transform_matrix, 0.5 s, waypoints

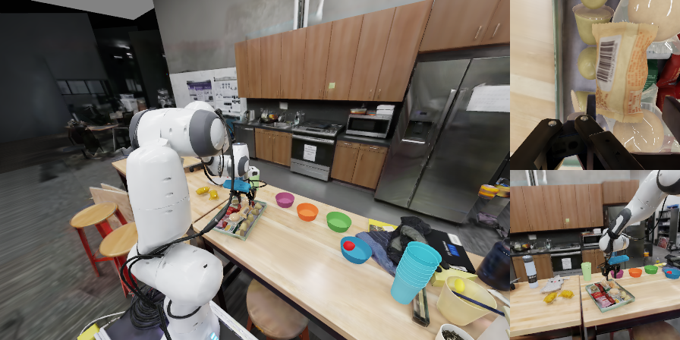R 507 155 109, 1 0 -100, -14 99 -1, 60. Camera -127 -335 701, 75 49 -44, 52 -85 -5
matrix: -0.990 -0.137 0.009 0.507 -0.137 0.990 -0.005 0.155 -0.008 -0.006 -1.000 0.109; gripper: 0.060

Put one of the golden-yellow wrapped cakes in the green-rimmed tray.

matrix: -0.962 -0.275 -0.003 0.511 -0.275 0.962 0.002 0.229 0.002 0.003 -1.000 0.152
